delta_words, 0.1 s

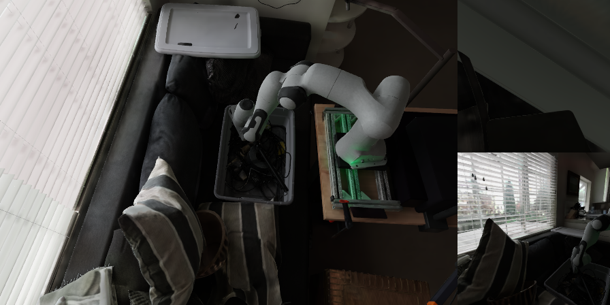R 36 1475 895, -16 98 11, -42 -16 90, 78. Camera 1547, -1 89 45, 100 1 0

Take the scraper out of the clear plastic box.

R left 1 down 3 tipaway 0
